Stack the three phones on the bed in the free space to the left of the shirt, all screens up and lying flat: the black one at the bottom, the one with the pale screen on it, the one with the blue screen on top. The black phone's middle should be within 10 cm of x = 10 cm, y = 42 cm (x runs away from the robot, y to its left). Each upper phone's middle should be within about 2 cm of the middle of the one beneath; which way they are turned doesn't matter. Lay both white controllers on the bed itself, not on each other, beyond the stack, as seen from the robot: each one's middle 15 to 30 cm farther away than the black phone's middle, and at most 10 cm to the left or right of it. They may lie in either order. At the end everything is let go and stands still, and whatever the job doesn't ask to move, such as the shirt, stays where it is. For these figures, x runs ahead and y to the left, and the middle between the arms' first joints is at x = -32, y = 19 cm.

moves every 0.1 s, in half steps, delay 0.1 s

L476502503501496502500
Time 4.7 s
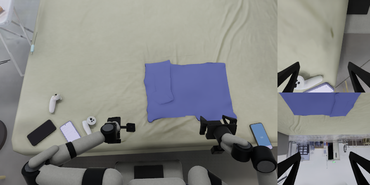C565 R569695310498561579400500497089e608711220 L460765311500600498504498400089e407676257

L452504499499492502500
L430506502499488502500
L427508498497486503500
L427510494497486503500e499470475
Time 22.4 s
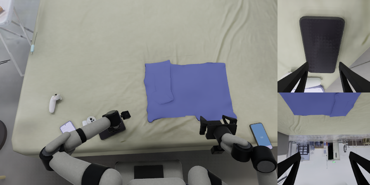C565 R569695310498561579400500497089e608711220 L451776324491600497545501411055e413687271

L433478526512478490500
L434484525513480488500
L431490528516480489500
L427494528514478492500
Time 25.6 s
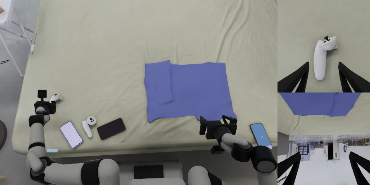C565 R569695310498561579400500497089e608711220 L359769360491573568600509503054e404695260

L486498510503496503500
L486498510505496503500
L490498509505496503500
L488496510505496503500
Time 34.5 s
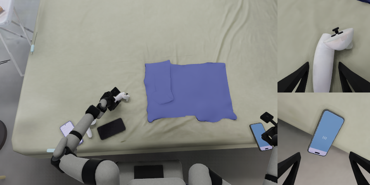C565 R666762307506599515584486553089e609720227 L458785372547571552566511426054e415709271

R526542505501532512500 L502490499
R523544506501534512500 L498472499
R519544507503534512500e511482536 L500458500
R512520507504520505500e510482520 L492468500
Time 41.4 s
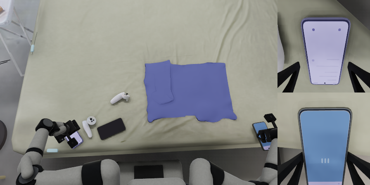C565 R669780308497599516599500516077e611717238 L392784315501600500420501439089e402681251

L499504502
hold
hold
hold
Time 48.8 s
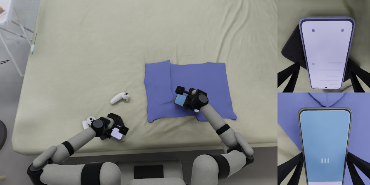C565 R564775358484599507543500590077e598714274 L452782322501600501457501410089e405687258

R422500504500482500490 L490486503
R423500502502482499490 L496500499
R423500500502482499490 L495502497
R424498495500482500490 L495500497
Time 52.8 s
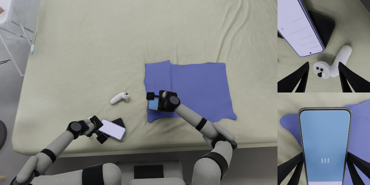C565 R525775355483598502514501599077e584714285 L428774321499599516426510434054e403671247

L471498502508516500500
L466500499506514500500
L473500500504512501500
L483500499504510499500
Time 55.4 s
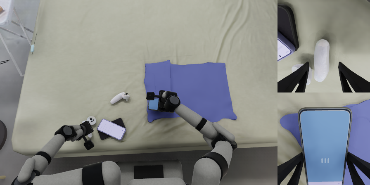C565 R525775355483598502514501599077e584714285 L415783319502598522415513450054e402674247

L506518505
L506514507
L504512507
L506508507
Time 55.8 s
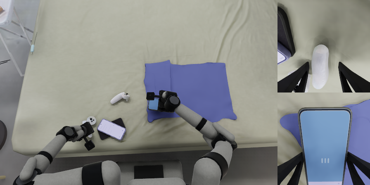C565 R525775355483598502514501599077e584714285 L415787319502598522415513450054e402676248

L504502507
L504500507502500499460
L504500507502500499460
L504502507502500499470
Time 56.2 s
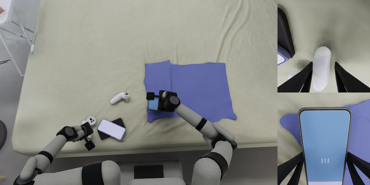C565 R525775355483598502514501599077e584714285 L415787319502598522415513450036e402677248

L503504503500500500480
L503502503500500500480
L502502501500500500480
L502496499
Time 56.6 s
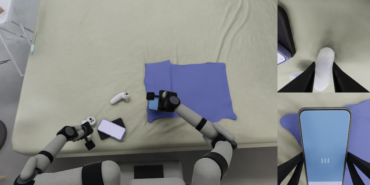C565 R525775355483598502514501599077e584714285 L415787319502597522415514450031e402677248

L502490499
L500472500
L500456500
L498456501
L493468498
L496484493
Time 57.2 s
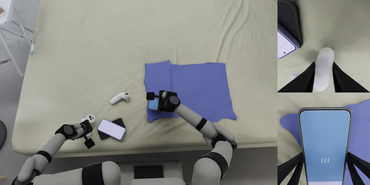C565 R525775355483598502514501599077e584714285 L415781321503597524415514450031e403674247

L498492494
L498494494
L500496494
L500496494
L500496494
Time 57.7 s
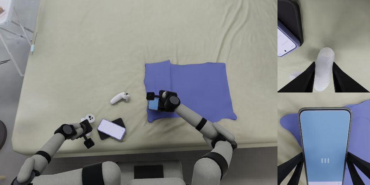C565 R525775355483598502514501599077e584714285 L415780321503597523415514450031e403673247

L499496496
L499498496
hold
hold
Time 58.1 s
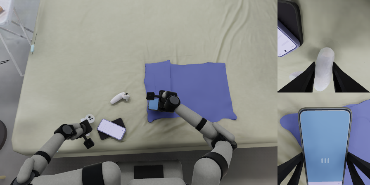C565 R525775355483598502514501599077e584714285 L415780320502597523415514450031e403672246

hold
hold
L504488515500504500490
L507478531500506500490
L514478556502508499490
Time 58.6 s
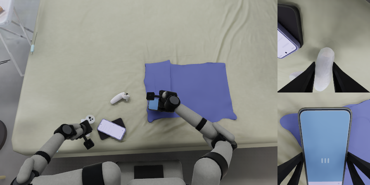C565 R525775355483598502514501599077e584714285 L416779320503598521414513451031e403673247

L519484574504508499490
L527496571501510498490
L528502569501510498490
L525500572502510499490
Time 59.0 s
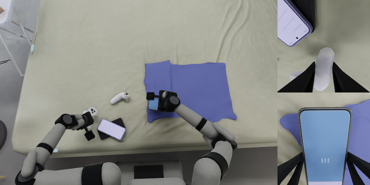C565 R525775355483598502514501599077e584714285 L418776332504598521411513456031e403678253

L525498572502510499490
L523498572502512501490
L525500572502512499490
L527502571502510499490
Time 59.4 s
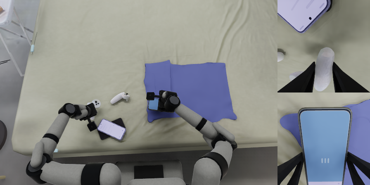C565 R525775355483598502514501599077e584714285 L422776345506598520409513462031e406686263

L527502571502510499490
L527508571502510499490
L529512571504510499490
L531522558503510497490
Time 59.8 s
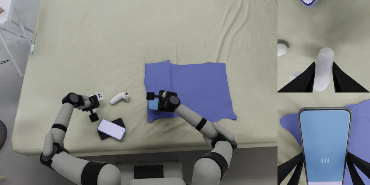C565 R525775355483598502514501599077e584714285 L424778358505598520406512467031e413694273

L530530547501510496490
L523532529501506496490
L521528515501504496490
L514522506
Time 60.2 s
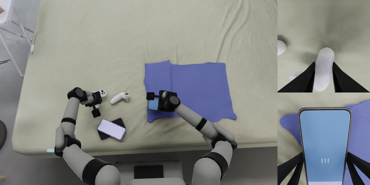C565 R525775355483598502514501599077e584714285 L427783365507598520405512472031e421700282

L507520502
L506516500
L506514500
L507510502501500498526
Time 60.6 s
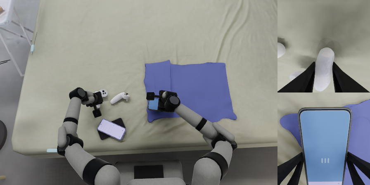C565 R525775355483598502514501599077e584714285 L427785365507598520405513473031e422701283

L507504504501500498526
L507504502501500498520
L507504502
L504506501
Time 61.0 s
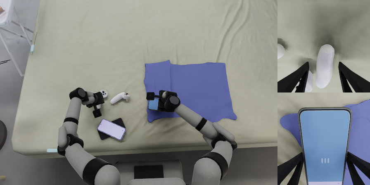C565 R525775355483598502514501599077e584714285 L428786365507598520405513473055e423701283

L502506501
L502504501
hold
hold
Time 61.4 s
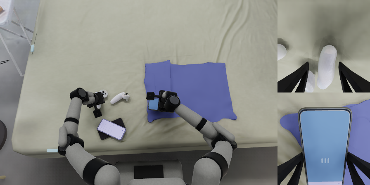C565 R525775355483598502514501599077e584714285 L428786366508598520405514473055e423702283

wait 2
L498494501
L500488500
L500470500
L496456499
L490436501
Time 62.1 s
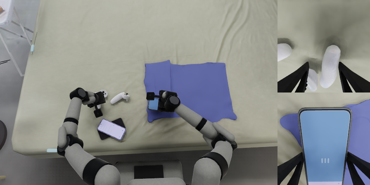C565 R525775355483598502514501599077e584714285 L430784366510597520405516473055e422700283

L490424501
L491450498
L493480496
L495500491
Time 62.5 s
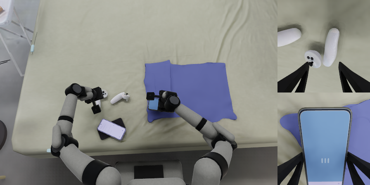C565 R525775355483598502514501599077e584714285 L429772367509597523405516472055e419694281

L499504490
L498504492
L498504492
L498502492
L499502496
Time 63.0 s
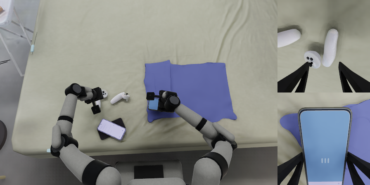C565 R525775355483598502514501599077e584714285 L429773367509597522405515473055e419694281

hold
hold
hold
R479500494500494500490 L498478501
R457498490500492500490 L495458497
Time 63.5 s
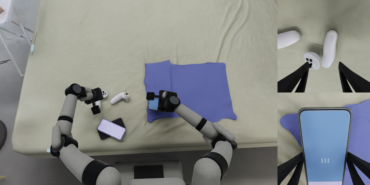C565 R525775355483599502514501599077e583715286 L429773366509597521405514473055e419693281

R435496484500490500490 L488444495
R431494485501488502490 L478438496
R431494485501488502490 L469446486
R433498484500490500490 L465456479
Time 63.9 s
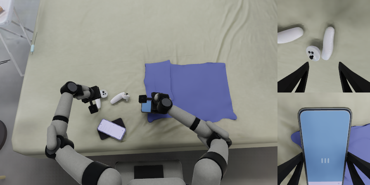C565 R513775352483598501506500600077e578715288 L427763364509597521405515473055e416688278

R429498479500488500490 L459464474
R429496479500488500490 L457468473
R431496478500490500490 L456474469
R433496478498490501490 L456480469
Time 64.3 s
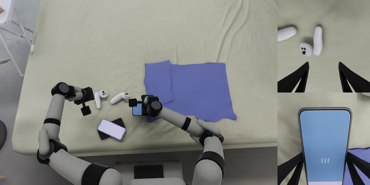C565 R500775348483599501499499600077e571716291 L418757359508598520405513473055e413683273

R431498472498488501490 L453486468
R433498472498488501490 L451492468
R432496468498488501490 L450498465
R435496469498490501490 L451500466
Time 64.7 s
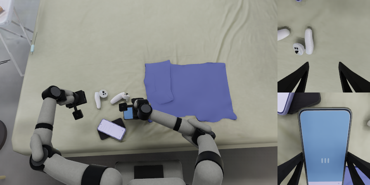C565 R487775343483599499491500600077e563716294 L410755352508598521405514473055e409680268

R434496465500488500490 L451498468
R436498465500488500490 L451498468
R437498462498488501490 L453498466
R437498462498490501490 L453498466
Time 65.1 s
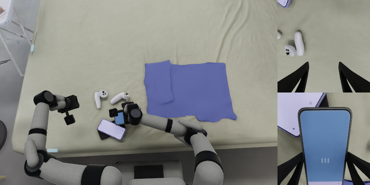C565 R474775336483599498483499599077e554716295 L400755346508597521405514473055e406679263

R438498460498490501490 L451498466
R438496458499488502490e457492504 L451498466
R440500457499488502490e457492502 L455500467
R440502459500488500490 L458500469
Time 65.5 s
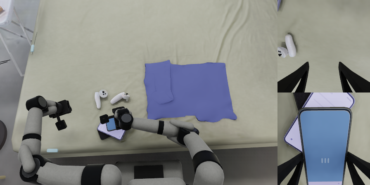C565 R462775328483598495475501597077e546716296 L390754339508598521405514473055e404678259

R443506462500490500490 L464498477
R445510462501490502490 L470498482
R464520475501494502490 L483498492
R481526485498496501490 L491498498
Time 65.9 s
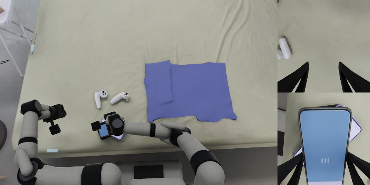C565 R452777321484599495469500595077e538716295 L384755334508598520405514473055e403677257

R493524496 L499496504
R494520495 L500496506
R494512495 L499496504
R494510495 L501496504
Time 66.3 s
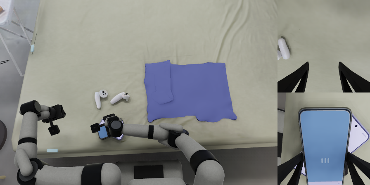C565 R451781320484599494468501595077e536718294 L384755334508598520405514473055e403677257

R495506497501498502515 L501498504
R497504497501498502515 L497498503
R498500499500498500512
hold
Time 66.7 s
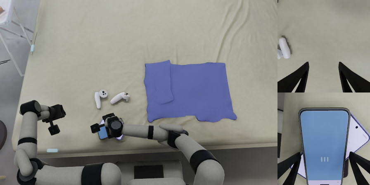C565 R450782320484599494468500595089e536718293 L384754334509598520405514473055e403677257

R498502494
R501504496
R501504496
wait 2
R500496500
R500490500
R500472500
R501456498
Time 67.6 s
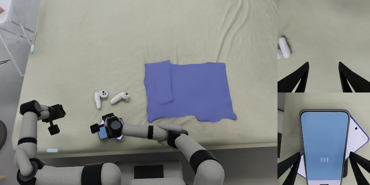C565 R450781320484599494467500594089e536718294 L384754334509598520405514473055e403677257

R498434499
R500434500
R502454501
R502460501
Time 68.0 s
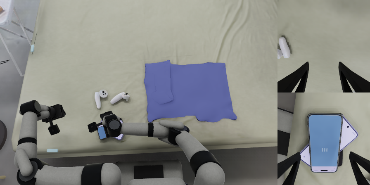C565 R449770320484599495466499594089e536712296 L384754334509598520405514473055e403677257

R504462499
R500460500
R500464500
R501474498
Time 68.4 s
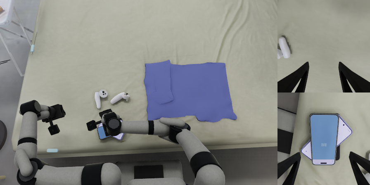C565 R450764320484599495466499594089e536708298 L384754334509598520405514473055e403677257

R502478499
R501482498e502476508
R499482498e502474508
R500482506
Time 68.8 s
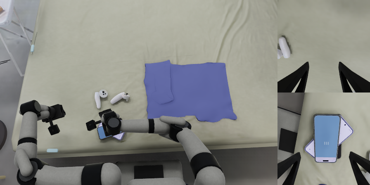C565 R450761319485599493466502594089e536705299 L384754334509598520405514473055e403677257

R499484504
R499484502
R498484501
R500488500 Le496508495
